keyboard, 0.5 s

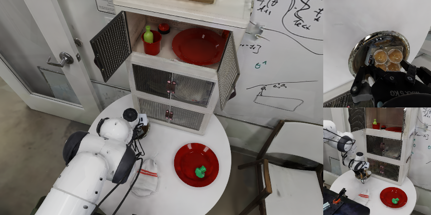R -183 1153 606, -11 94 31, -78 -27 57, 87. Camera 1224, 0 84 54, 100 0 0

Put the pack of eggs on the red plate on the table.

> f6 w2 q1 l1
